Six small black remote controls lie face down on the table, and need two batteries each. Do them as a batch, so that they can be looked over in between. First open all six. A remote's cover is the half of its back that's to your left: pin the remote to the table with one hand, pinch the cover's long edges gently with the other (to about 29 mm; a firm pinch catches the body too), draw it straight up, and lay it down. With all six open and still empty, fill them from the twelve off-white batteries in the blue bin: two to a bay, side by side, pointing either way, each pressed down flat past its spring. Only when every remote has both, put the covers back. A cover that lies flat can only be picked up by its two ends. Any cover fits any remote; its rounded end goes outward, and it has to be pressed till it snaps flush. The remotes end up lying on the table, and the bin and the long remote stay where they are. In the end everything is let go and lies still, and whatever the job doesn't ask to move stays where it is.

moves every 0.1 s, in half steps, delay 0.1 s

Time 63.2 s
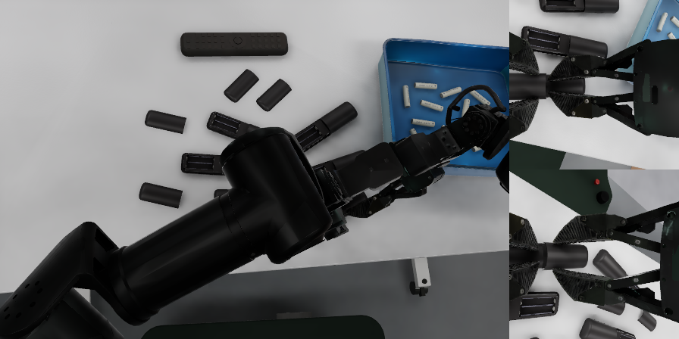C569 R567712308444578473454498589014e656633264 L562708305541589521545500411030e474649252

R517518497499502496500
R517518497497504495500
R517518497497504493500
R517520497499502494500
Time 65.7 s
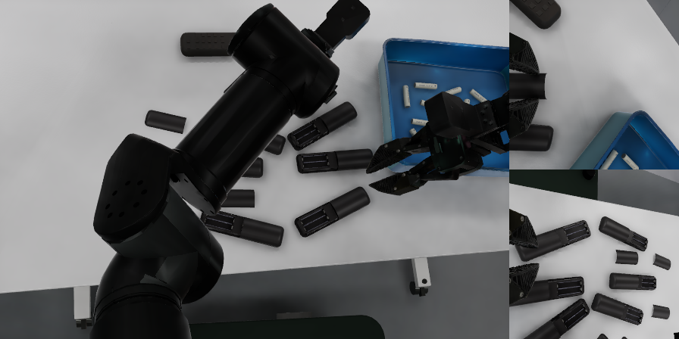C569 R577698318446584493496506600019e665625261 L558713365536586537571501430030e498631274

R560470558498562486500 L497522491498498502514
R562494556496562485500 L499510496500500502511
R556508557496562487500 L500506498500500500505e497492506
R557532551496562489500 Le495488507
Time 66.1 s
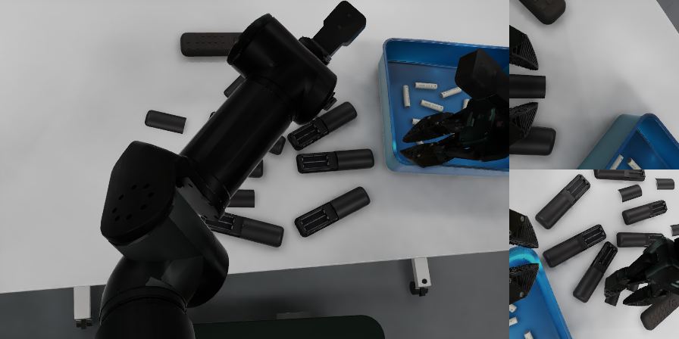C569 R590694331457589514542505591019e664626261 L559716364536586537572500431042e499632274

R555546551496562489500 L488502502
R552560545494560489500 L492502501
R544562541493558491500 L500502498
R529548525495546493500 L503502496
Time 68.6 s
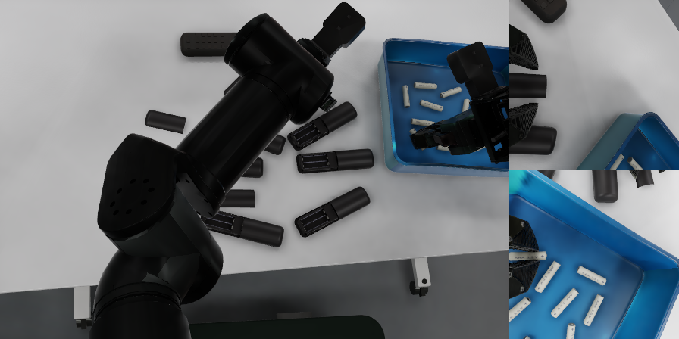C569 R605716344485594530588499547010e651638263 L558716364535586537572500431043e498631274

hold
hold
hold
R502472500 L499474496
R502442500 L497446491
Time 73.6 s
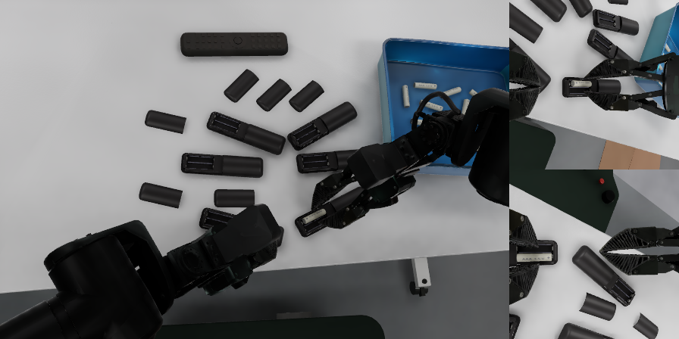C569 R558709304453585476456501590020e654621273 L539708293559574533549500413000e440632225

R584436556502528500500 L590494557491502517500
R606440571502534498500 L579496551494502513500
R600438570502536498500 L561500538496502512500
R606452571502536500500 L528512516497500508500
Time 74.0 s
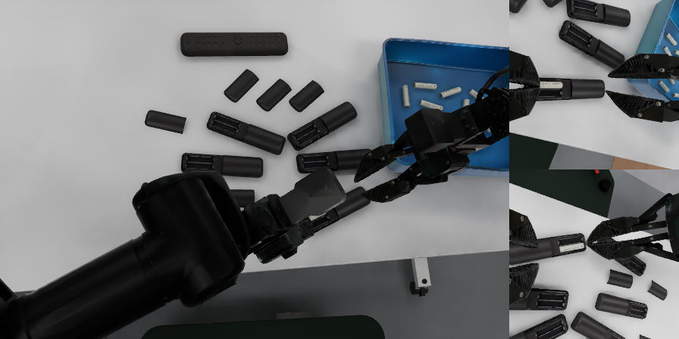C569 R574698314449585485474501597020e664615268 L551709301551581528548500412000e453642238

R610464572502536500500 L517510507
R616496575502538498500 L500518500
R614520572502538498500e521508471 L499520496
R613540566500536500500e512518476 L495520493
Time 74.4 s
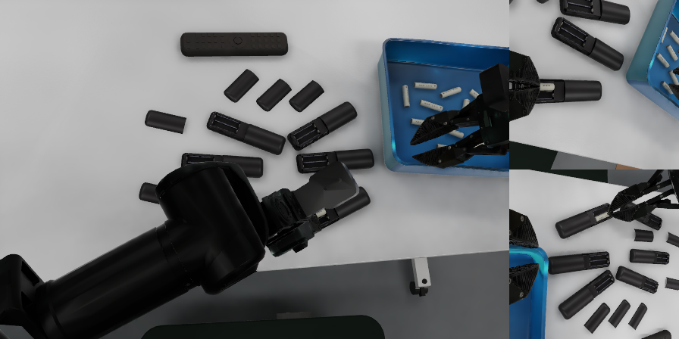C569 R595694329447585500500499600020e672610261 L554711303550582528548501412000e457644242

R611548564498536500500 L487524490
R608550561498534500500 L485522490
R598546560500532500500 L487520490
R567546541500526500500 L497502493
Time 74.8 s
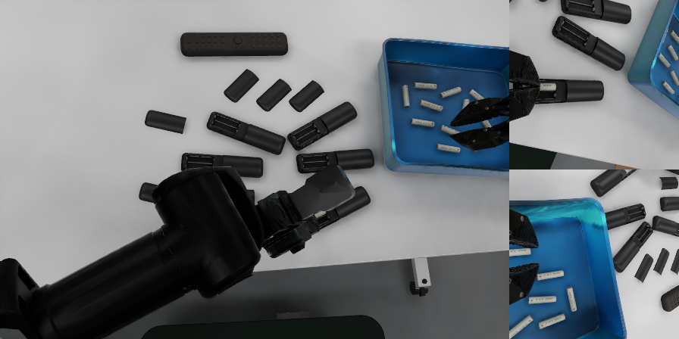C569 R617702342449585513524500597020e673613258 L554712303551581529548501412000e457644241

R541544525500520500500 L503490496
R513526508500510500500 L493476491501500496500
R502508502 L486462488506500489500
R496500501 L445474465509500483500
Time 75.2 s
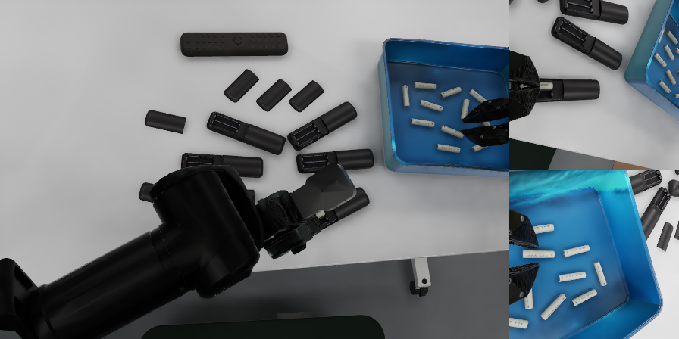C569 R625709347451585519535499594020e671616259 L553709302552580529548500412000e454642239

L416488444511500479500
L408508441508498487500
L431510447504500490500
L466506468
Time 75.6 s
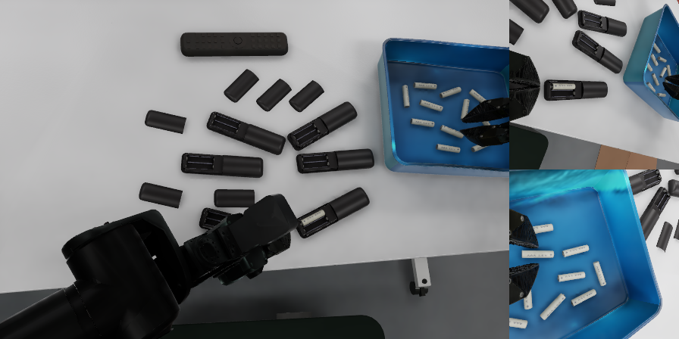C569 R625709347451585519535499594020e671616259 L541705294562570535549501413000e438632223

L484508485
hold
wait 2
R502516498
R503534494500498500500
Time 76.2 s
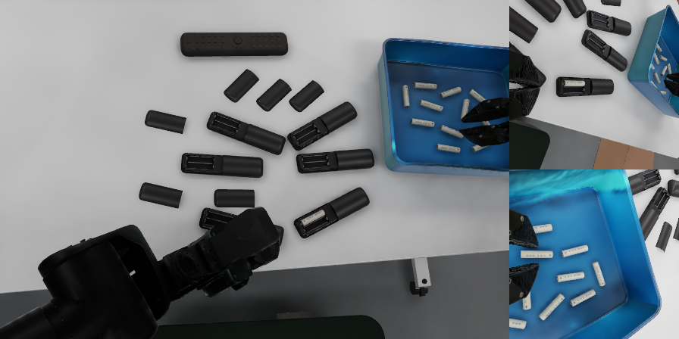C569 R625710347451585519535499594020e671617259 L537706292563569535548500412000e435628220

R503534492
R503526494
R502514498
R500510498
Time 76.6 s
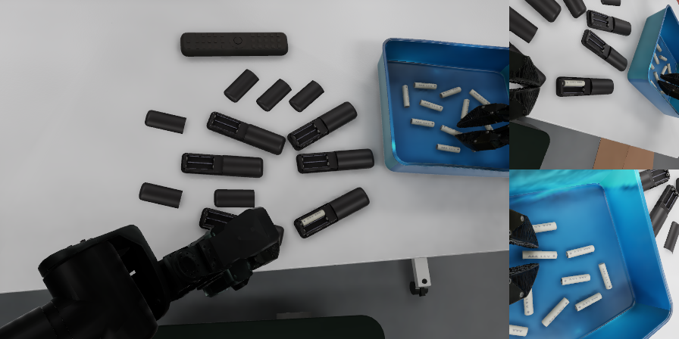C569 R625715347451585519535499594020e670619260 L537706292563569535548500412000e435628220

R500506498498500500486
R500504498500500500486
R500502498500498500490
hold
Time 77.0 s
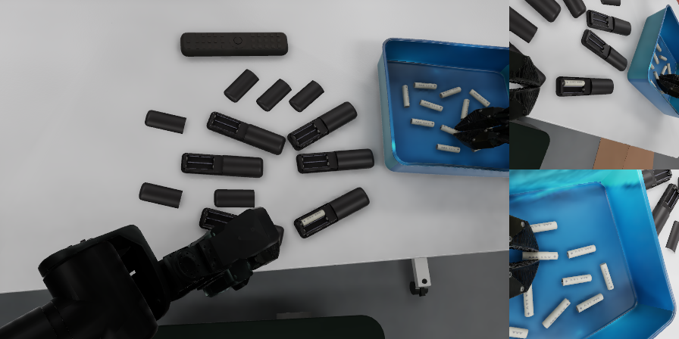C569 R625715347451585519535499594009e669619260 L537706292563569535548500412000e435628220

R503502496
hold
hold
R500476498
R500450498
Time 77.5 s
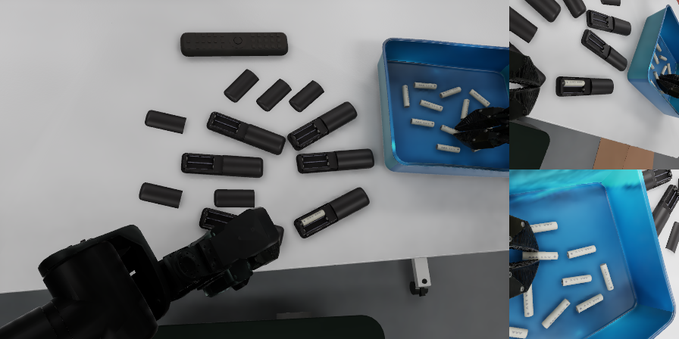C569 R625715346451585518534500594009e670617259 L537706292563569535548500412000e435628220

R497404504
R495374505
R454396481505486497500
R414436454503470492500
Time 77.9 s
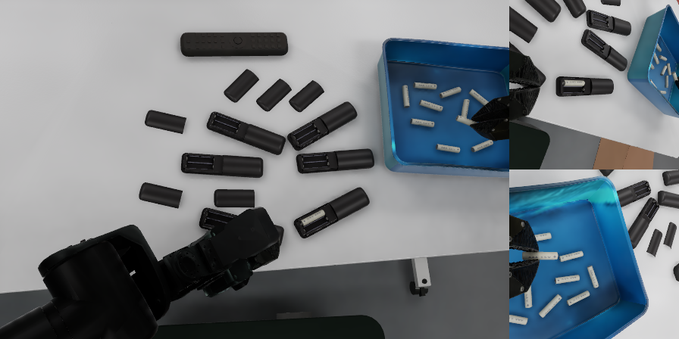C569 R623696344452586517532499595009e674611257 L537706292563569535548500412000e435628220

R385474431501462492500
R386488430501462492500
R382496425501460492500
R382496427501460494500e474524524
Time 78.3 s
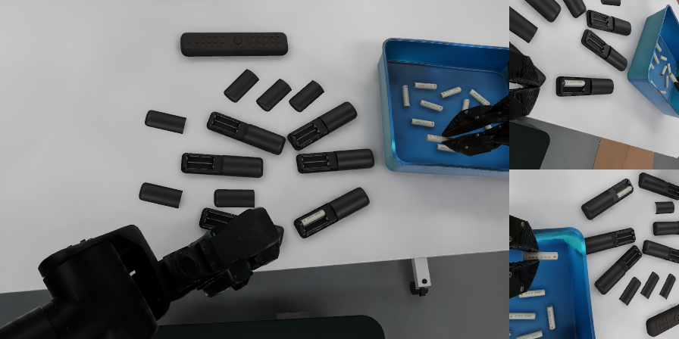C569 R604693331455589506509498600009e674610258 L537706292563569535548500412000e435628220

R384504427501460494500e465532531
R384516425501462494500
R386530424501462492500
R390538426499462492500
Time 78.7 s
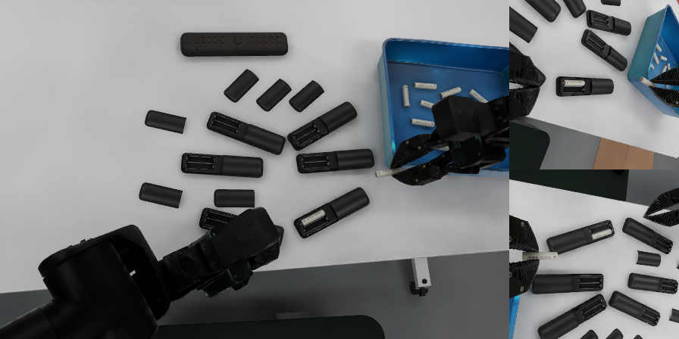C569 R582696317460591495482498598009e666615265 L537706292563569535548500412000e435628220

R397542431499464492500
R406544439501466492500
R436542458501472494500
R462542474499480496500
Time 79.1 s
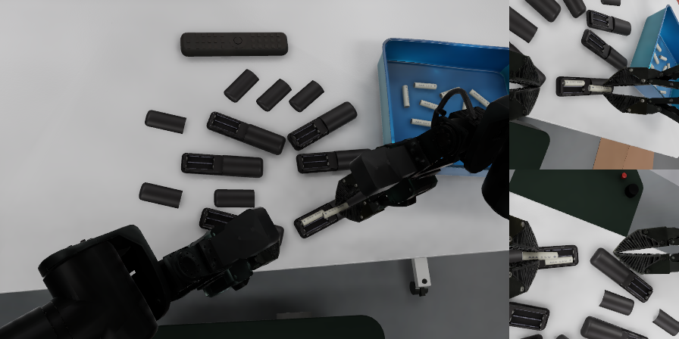C569 R561706302468594485455499590010e654621274 L537706292563569535548500412000e435628220

R487524494500490498500
R494506499
hold
hold
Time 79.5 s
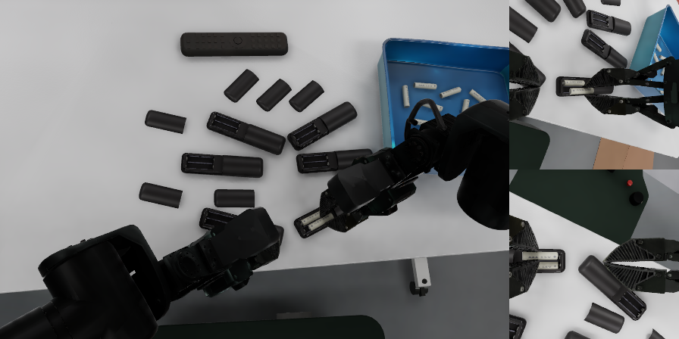C569 R559709301470594484452500588010e650623275 L537706292563569535548500412000e435628220

R500510502
R499520504
R498520502
R498514500
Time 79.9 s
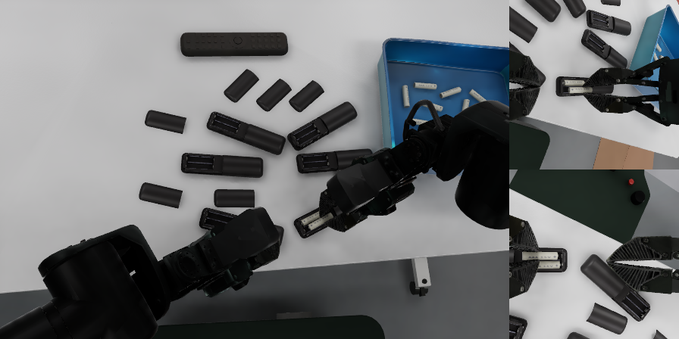C569 R560711302470594484452500588010e649623275 L537706292563569535548500412000e435628220

R492508497
R489504494
R486502496
R488502496
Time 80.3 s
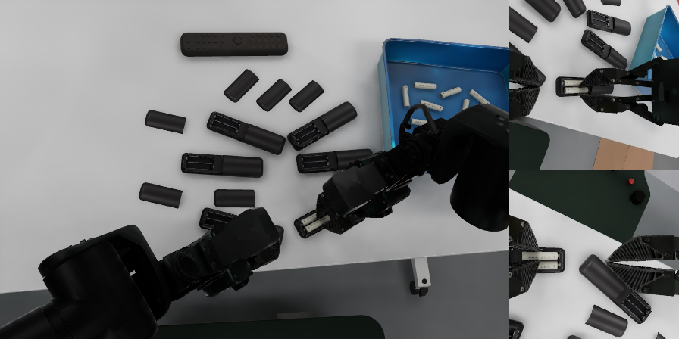C569 R559713301470594484452500588010e649624275 L537706292563569535548500412000e435628220

R490502496500500500511
R492500497500500500511
R494500497500500500510
R496500499500500500505
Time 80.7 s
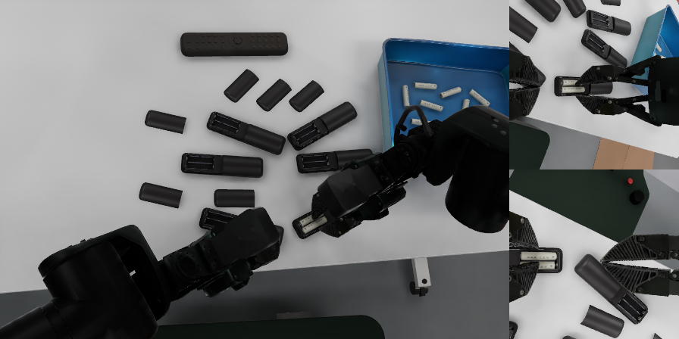C569 R557713301470594484452500588017e647625276 L537706292563569535548500412000e435628220

hold
hold
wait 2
R509474509500506500500 L522502512497500506500
R520450517500510500500 L545504521494500511500
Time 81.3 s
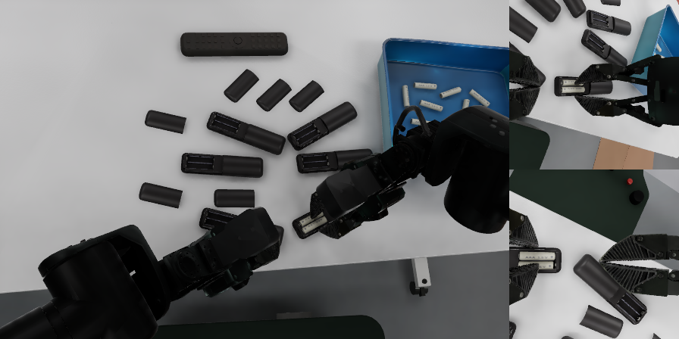C569 R557712300471594483453501588020e649623275 L538708292561572534549500413000e439631223

R555434549502524498500 L585494540494500513500
R586434574501536496500 L604496549491500517500
R604436589501542496500 L592496547494502515500
R604436589503542496500 L567500537494502511500
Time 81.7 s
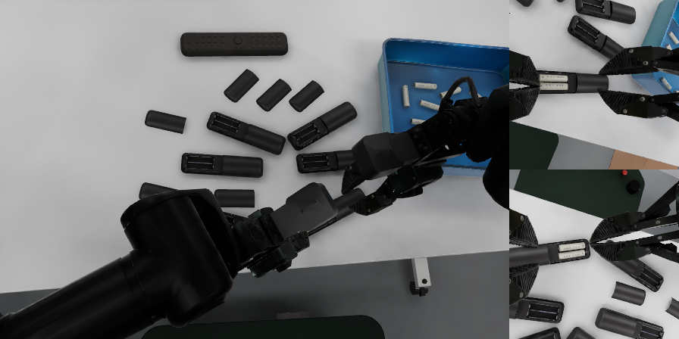C569 R572699313470595490473502596020e656618273 L554709298552580529548500413000e452643236

R609456590501546496500 L531512519497500508500
R611474594501546496500 L513514508
R615500595501546496500 L496520501
R615516595501546496500e508510489 L494520501
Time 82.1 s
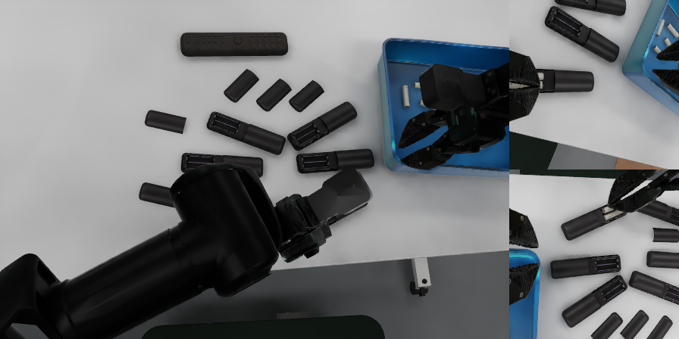C569 R591694329471596498500502600020e662614270 L558710301550582528548500412000e460646242

R616528589499546496500e499516494 L490522496
R612532584499546496500 L485526494
R608532588501544496500 L485522492
R610532588501544496500 L489516494
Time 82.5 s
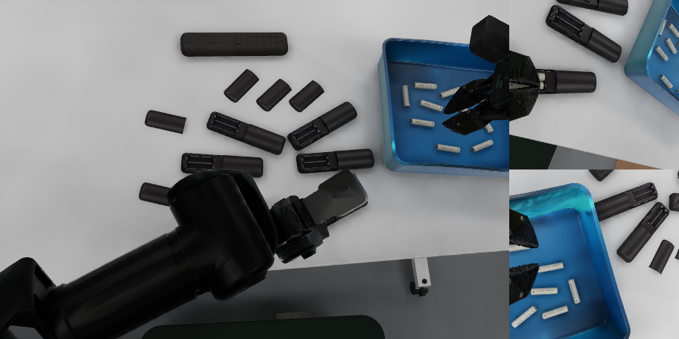C569 R617699350475597509536501593020e660616271 L558712301551582528548500412000e460646242

R606532583499542496500 L494502497
R602528583501540496500 L500490500
R571530562500532498500 L487476494503498496500
R546536540500528498500 L475462492508498487500
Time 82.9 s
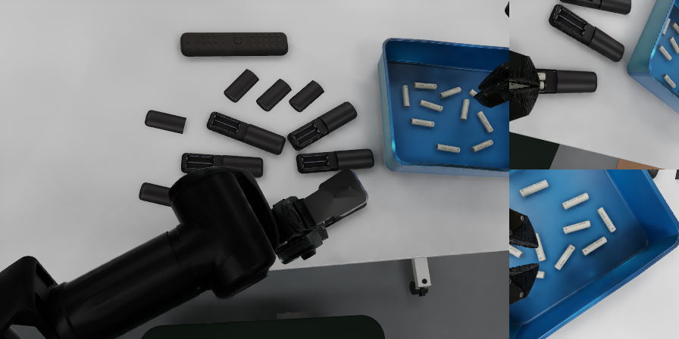C569 R634706363481597514557500582020e653617276 L557711300550582528548500412000e458645240

R517522519500514500500 L426478468509500483500
R505504507 L391492449511500479500
R502496502 L387508448508498487500
L410512452503498492500
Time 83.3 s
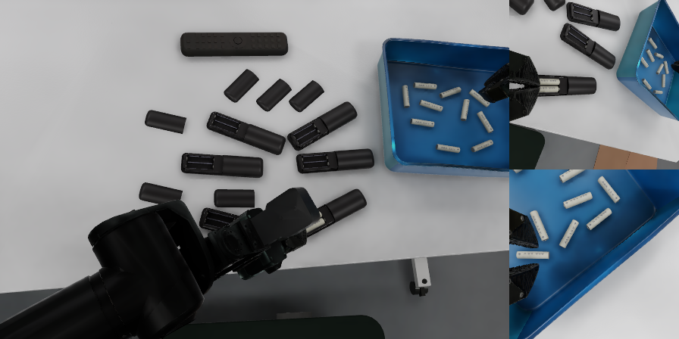C569 R638709367482597515564500577020e647618279 L545705295562571534548500412000e442635227

L455508475
L478510488
L496502499
hold
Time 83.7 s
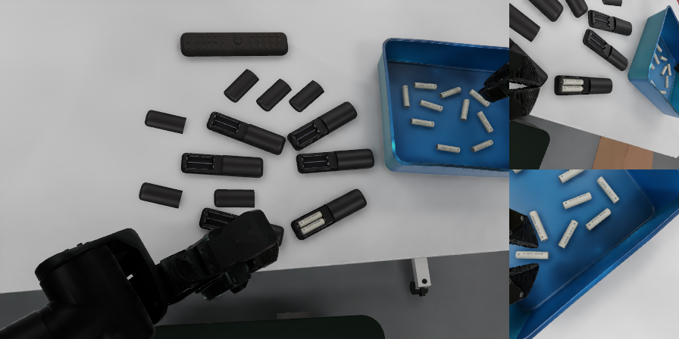C569 R638709367482597515564500577020e647618279 L537706291563569535549500413000e435627219

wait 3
R500518498
R500534498
R499536496
R497526495
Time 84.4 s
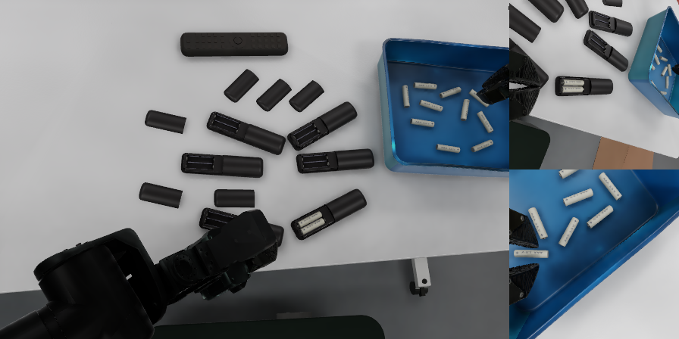C569 R639712367482597516564500577020e646619279 L537706291563569535549500413000e435627219

R500516498
R500512498
R498508500500502498486
R498506500500500498486
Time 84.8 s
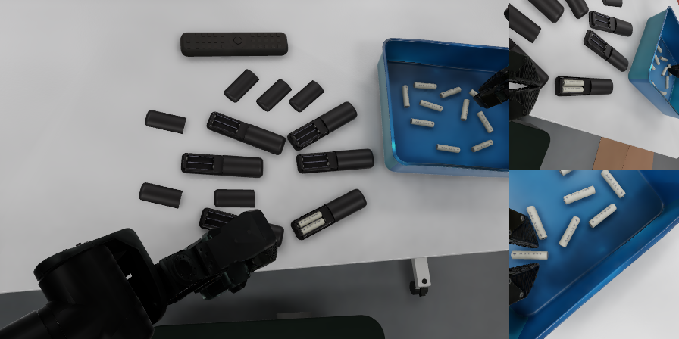C569 R639715367482597515564500576019e645620280 L536706291563569535549500413000e435627219

R496504499500500500489
R496504499
R498504498
R498504498
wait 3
R496478497 L500500524500508500500
R494452497 L501500547500516500500
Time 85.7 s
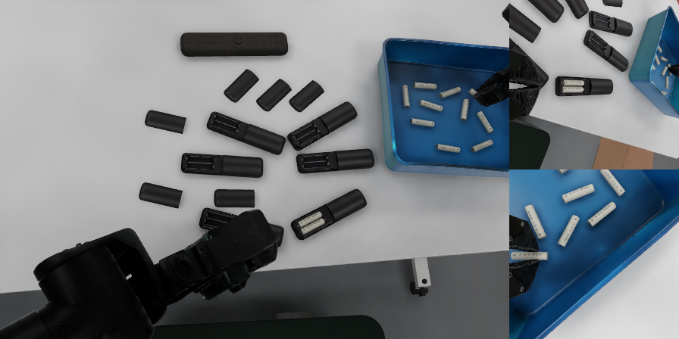C569 R638715366483597516565499576010e645620279 L537706291564569534548500412000e435628220

R458434485501486504490 L498498593502524500500
R419430471503474507490 L498498619502532500500
R389446456503468509504 L497492635504532499500
R384460450503468509500 L502492630504530499500
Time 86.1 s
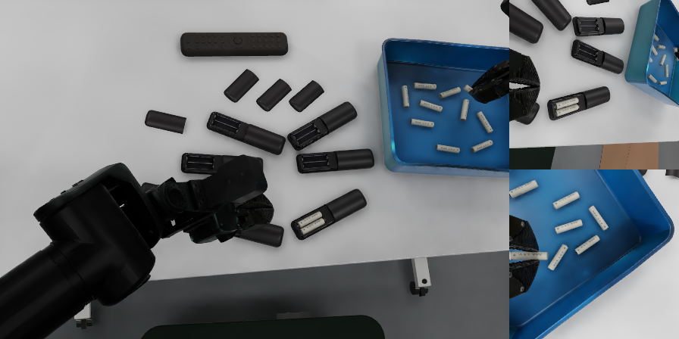C569 R624703361477596513554501584010e653618276 L536707310570569518526499403000e443633233

R383464447503468509490 L503494600502522500500
R384462450505468507490 L505494574502516500500
R384464452505468507504 L504496539502508500500
R384466450503468509500 L503498517
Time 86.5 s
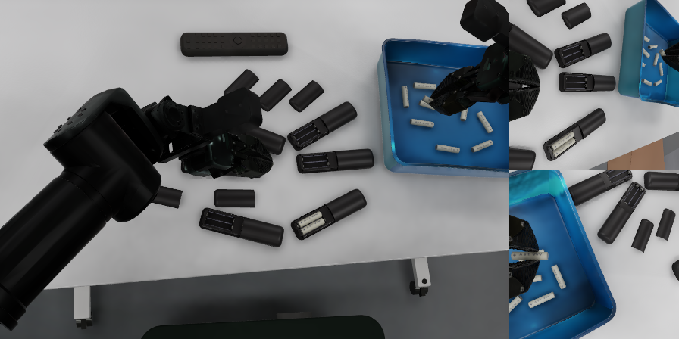C569 R603697351470595510536502593010e656618274 L535706324572569510514500401000e451635245

R380480449503466509490
R376490448503464509490e470522510
R380518449503466509504e462534508
R382538449503468509500
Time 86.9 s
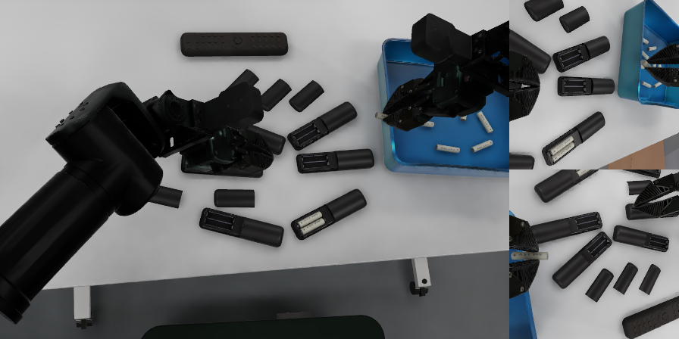C569 R576695339462592503510501599010e650621276 L536706325572569510514500401000e451635246

R396554451501470506490
R404556457501472506490
R438552472501478506504
R464546482501484504500
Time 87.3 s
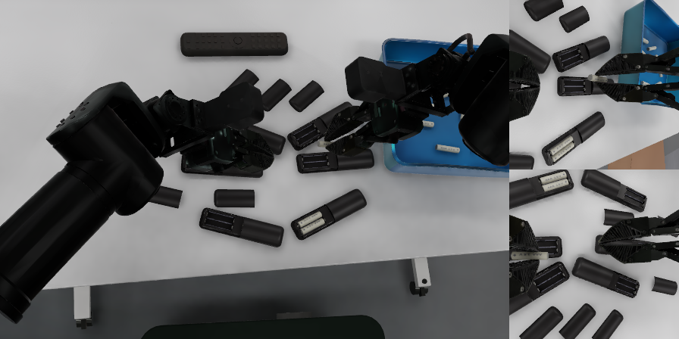C569 R556705330457590495490500599010e643627277 L536706325572569510514500401000e452635246

R492528497502494500500
R496508499500498500490
R501498506
R501496506500500500504
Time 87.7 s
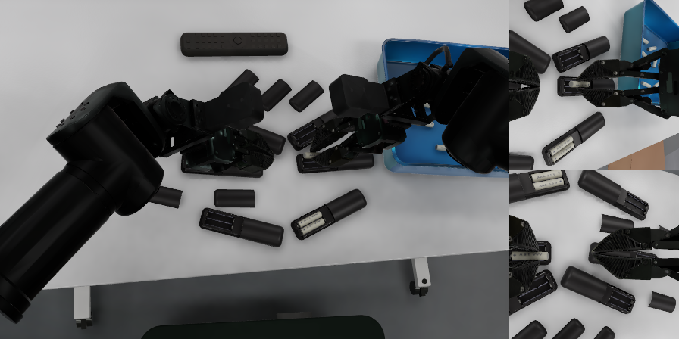C569 R555709329457590494487500599010e641629276 L536706325572569510514500401000e452635246

R499496504
R499496504502500500490
R499496504
R501498504500500500504
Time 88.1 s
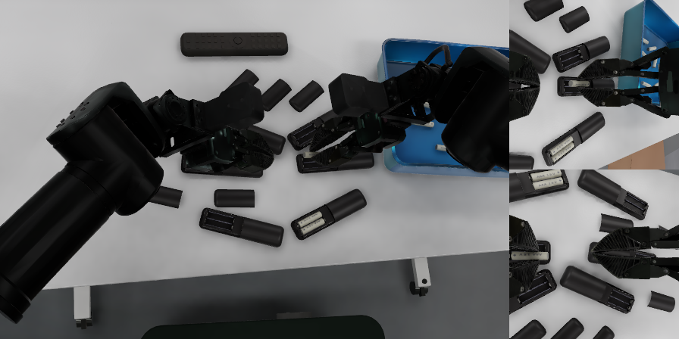C569 R555709330457590494487500599010e640629277 L536706325572569510514500401000e452635246

R504500503
R502500500500500500490
hold
R500500500500500500504
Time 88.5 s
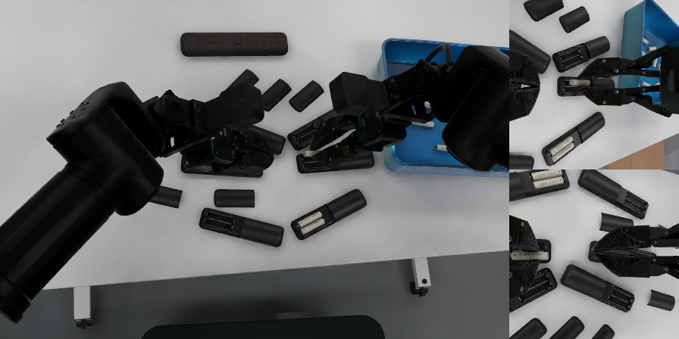C569 R555709330457590494487500599010e640629277 L536706325572569510514500401000e452635246

hold
R502500500500500500490
R502510500
R502522500500500500504
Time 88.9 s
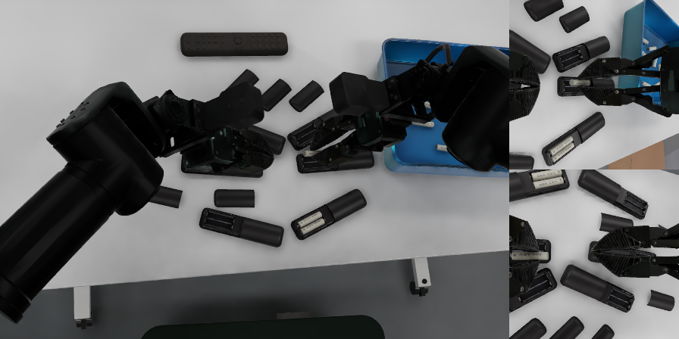C569 R555709330457590494487500599010e640629277 L536706325572569510514500401000e452635246

R502522498
R497516495500500500490
R500508498
R507506497500498500504
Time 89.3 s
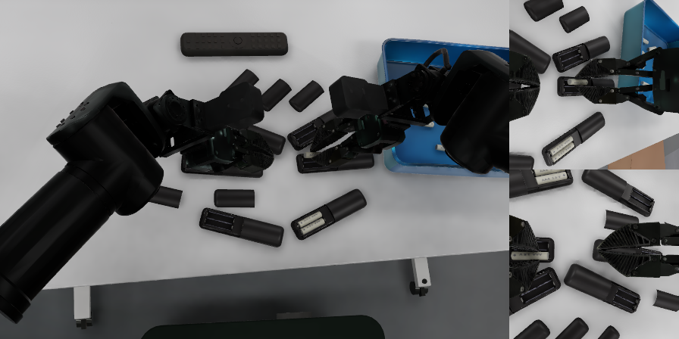C569 R556712330457590495487500599010e640630276 L536706325572569510514500401000e452635246

R510506500
R512506500498500500490
R510504500498500500514
R510502498498500500512
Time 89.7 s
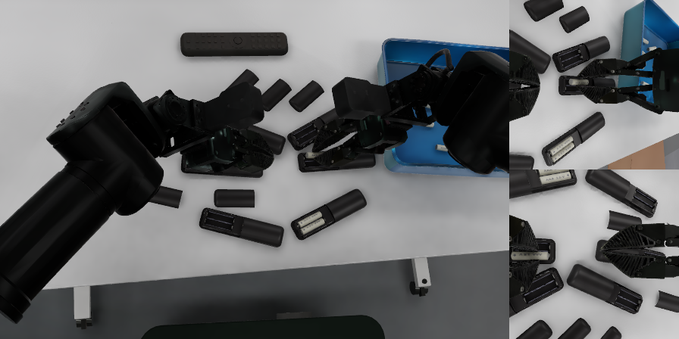C569 R558713331457590494486500599010e641630276 L536706325572569510514500401000e452635246

R507502497500500500510
hold
hold
hold
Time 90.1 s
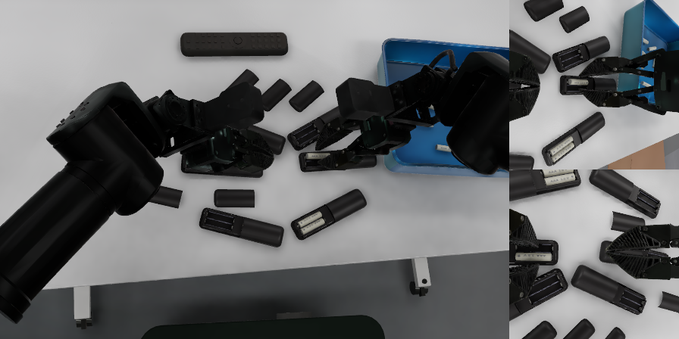C569 R559713330457590494486500599020e642629275 L536706325572569510514500401000e452636247

hold
R508476501 L523502506499500506500
R516452502500498498500 L547502509498500512500
R557428513501494494500 L587498516500504516500
R588420518503490492500 L604500522499504522500
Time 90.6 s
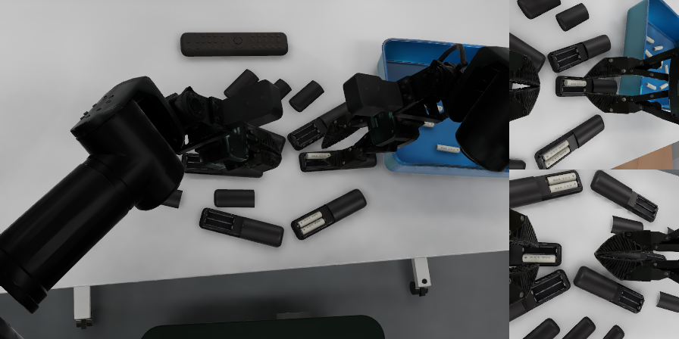C569 R562707330458590493485500599020e645627275 L541708327567574509515499401000e456636251

R617428526505490491500 L592502518499504520500
R620436523504488490500 L565504514500504516500
R630468524504488490500 L525514508498500510500
R635494527504488490500 L510514504
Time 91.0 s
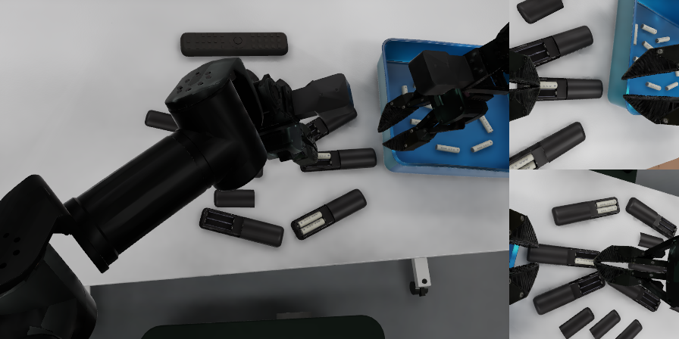C569 R584694334464593492476499597020e657617273 L556709330557582507513500401000e468636261

R640522522502490490500 L496520501
R636532521502490490500e524502477 L496520497
R639538520502492490500e515508482 L495520493
R635540519501492492500 L489526490
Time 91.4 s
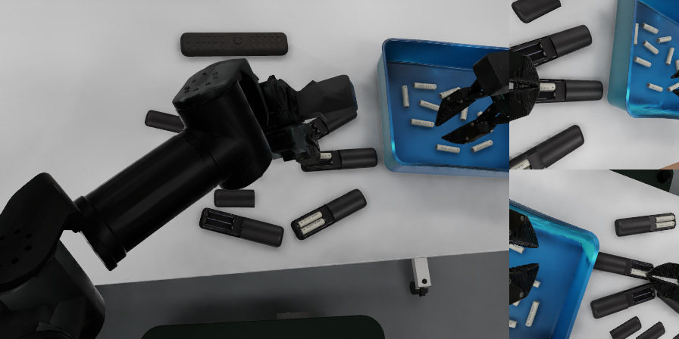C569 R614698339471595491466499594020e663615269 L557711331557582508513501401000e470637262

R631540518501492492500 L489524490
R625540517502492490500 L491518491
R585540511499494492500 L497502495
R551538508499496494500 L500490500
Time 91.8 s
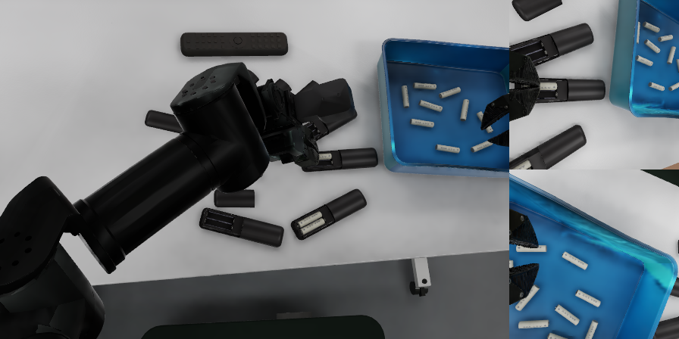C569 R636705342476597491460499592020e663616269 L556712330557582508513501401000e469637261

R517522505 L488476496499500494500
R506506503 L479464495502502486500e464504472
R497500504 L433476490503500480500
R497500504 L402488479502498474500
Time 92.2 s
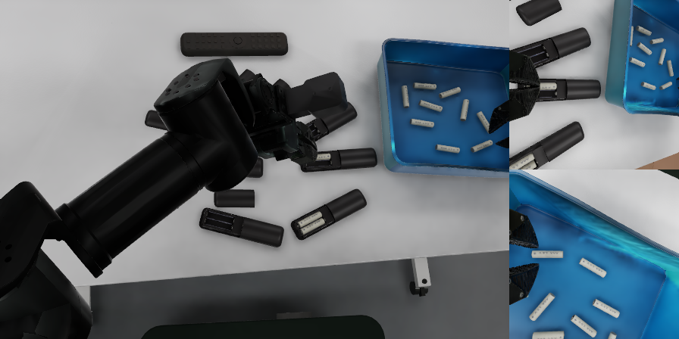C569 R640709342478597490459501591020e660617271 L553706329564576508511501401000e464637257

L398502480499496480500
L420506483500498486500
L461504490499500492500
L481506495
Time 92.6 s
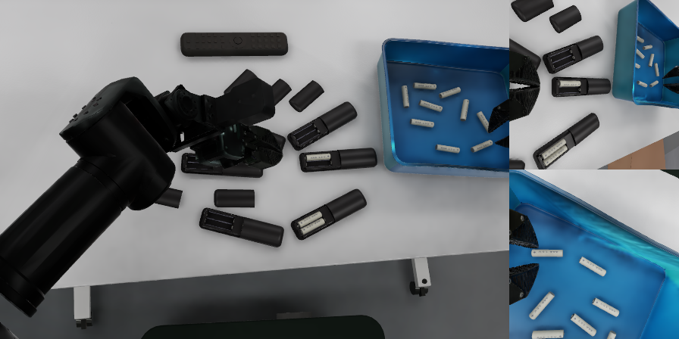C569 R640709343478597490459500591020e659617271 L538706327572569509512501401000e454637248

hold
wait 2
R499516494
R498534490
R500536488
